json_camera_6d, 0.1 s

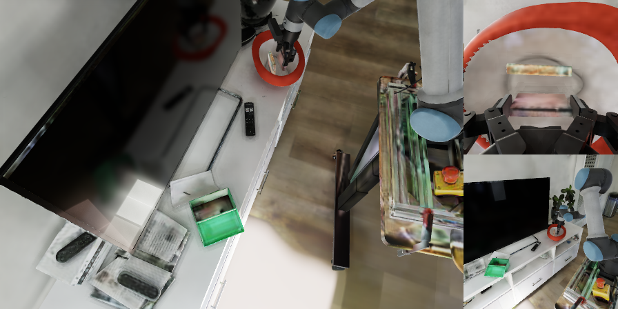R 205 -400 1235, -10 45 89, -25 -88 41, 73. Camera 1215, -2 -45 -89
{"arm": {"position": [0.205, -0.400, 1.235], "rotation": [-0.962, 0.181, -0.204, -0.252, -0.875, 0.413], "gripper": 0.073}}

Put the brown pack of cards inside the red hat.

{"arm": {"position": [0.204, -0.394, 1.245], "rotation": [-0.962, 0.180, -0.206, -0.252, -0.876, 0.412], "gripper": 0.033}}
